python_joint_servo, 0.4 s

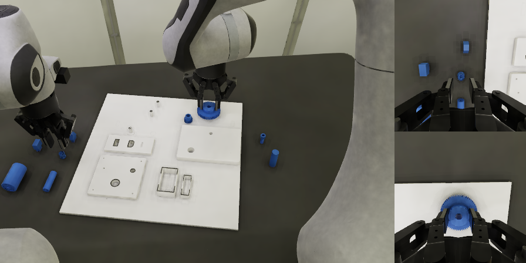R joints 15 24 -3 -126 2 150 -19, 540 -134 42, -1 0 -100, -27 -96 0, 31. L joints 7 10 -7 -147 2 157 -31, 450 245 61, 0 -1 -100, -26 -97 1, 25. Camera -151 5 702, 67 -10 -74, -15 -99 0
right.servo_j([0.264, 0.425, -0.046, -2.203, 0.043, 2.622, -0.333])
right.gripper.move(0.031)
left.servo_j([0.118, 0.170, -0.116, -2.567, 0.027, 2.740, -0.547])
left.gripper.move(0.025)

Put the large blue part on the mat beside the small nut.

right.servo_j([0.215, 0.244, -0.069, -2.311, 0.033, 2.553, -0.397])
right.gripper.move(0.000)
